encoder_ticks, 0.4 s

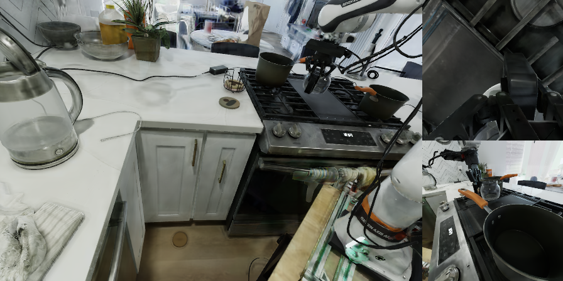R joints -19 5 -22 -109 -3 116 49, 437 -401 144, -3 -8 -100, 100 1 -3, 27. Camera 196 629 465, 46 -62 -63, -72 -68 14
1827,2104,1795,811,2018,3367,2601,27

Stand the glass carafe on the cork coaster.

1865,2016,1833,703,1994,3410,2561,0
